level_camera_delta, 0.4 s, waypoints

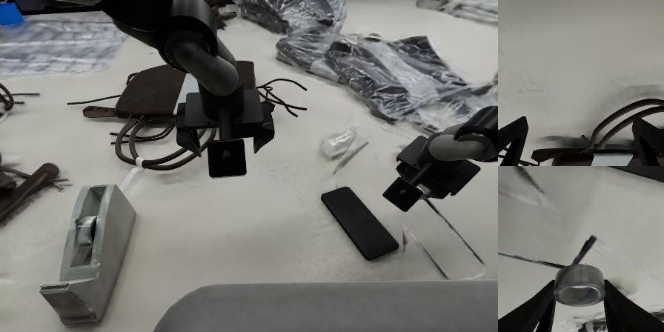R 340 372 313, 24 95 20, -59 -2 81, 39. L -33 269 306, -1 98 18, -99 1 -10, 89. Base. Camera 452, 1 71 70, 100 -1 0

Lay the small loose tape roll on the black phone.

R403499483502499500494 L500500500500500500501 B500500500
